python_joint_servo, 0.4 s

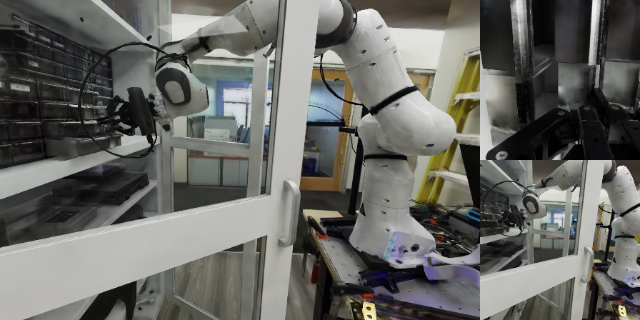R joints 3 30 -10 -89 138 161 -48, 849 -90 90, 96 9 -27, 27 2 96, 8. Camera 375 579 126, 4 -98 -20, -100 -6 5
arm.servo_j([0.048, 0.523, -0.178, -1.553, 2.411, 2.816, -0.832])
arm.gripper.move(0.008)

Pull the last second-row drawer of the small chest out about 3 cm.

arm.servo_j([0.051, 0.489, -0.188, -1.611, 2.444, 2.795, -0.873])
arm.gripper.move(0.000)
